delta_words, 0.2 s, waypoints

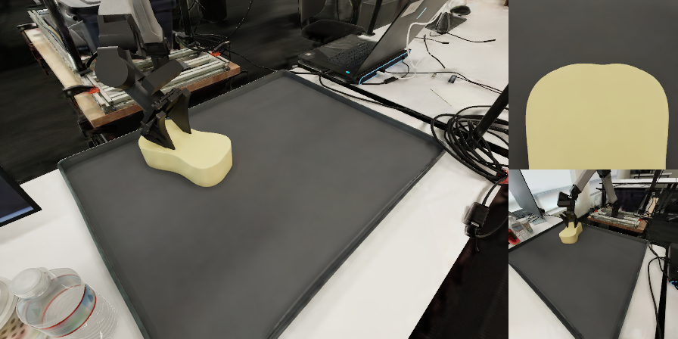R -181 402 488, 68 66 -31, -42 1 -91, 60. Camera 465, 0 72 70, 100 0 0

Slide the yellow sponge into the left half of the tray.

R right 3 down 9 away 5 tipaway 1 tipleft 1 close 6
